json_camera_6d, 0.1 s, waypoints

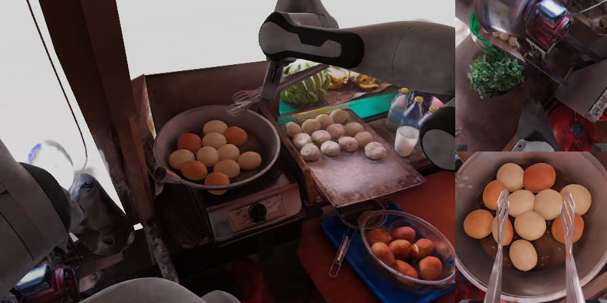R 107 -161 1058, -21 73 65, 20 -62 76, 56. L -307 195 641, 1 74 68, 50 -59 64, 78. Camera 983, 0 -74 -67
{"right": {"position": [0.107, -0.161, 1.058], "rotation": [-0.958, -0.287, 0.019, 0.201, -0.622, 0.757], "gripper": 0.056}, "left": {"position": [-0.307, 0.195, 0.641], "rotation": [-0.868, -0.333, 0.370, 0.497, -0.588, 0.638], "gripper": 0.078}}

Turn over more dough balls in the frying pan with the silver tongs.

{"right": {"position": [0.074, -0.174, 1.050], "rotation": [-0.984, -0.176, -0.034, 0.093, -0.664, 0.742], "gripper": 0.055}, "left": {"position": [-0.307, 0.195, 0.640], "rotation": [-0.868, -0.332, 0.368, 0.496, -0.588, 0.639], "gripper": 0.078}}
